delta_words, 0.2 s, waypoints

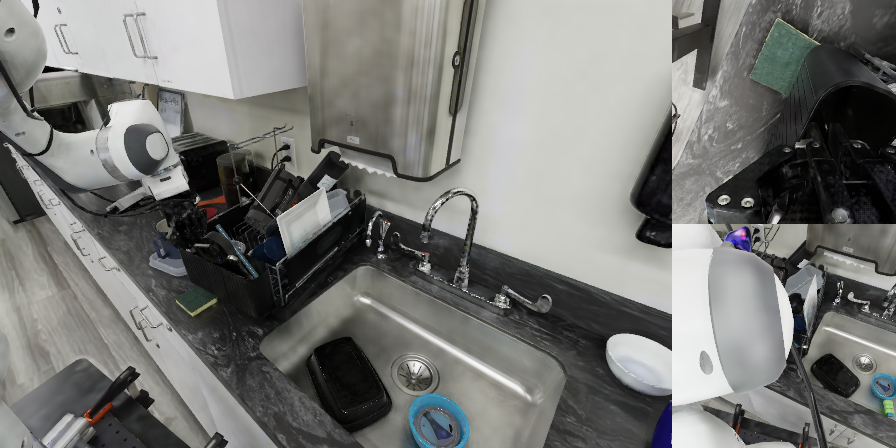R -341 450 643, 16 99 -4, 22 0 98, 13. Camera 740, -2 51 86, 100 3 0

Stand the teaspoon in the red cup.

R right 6 down 4 away 6 tipaway 1 cw 1 tipright 1 open 1
